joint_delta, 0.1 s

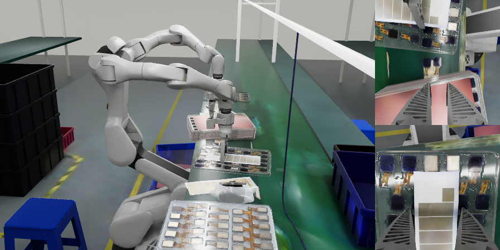R joints 7 -6 -120 -54 2 36 61, 539 -5 22, 0 0 -100, 12 99 0, 111. L joints -33 51 127 -109 -33 46 -62, 488 239 140, -1 0 -100, -100 1 1, 38. Camera 526 -1767 831, -9 93 -34, 99 10 0

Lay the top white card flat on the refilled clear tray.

R503499501498503501503501 L500500500500500500500501
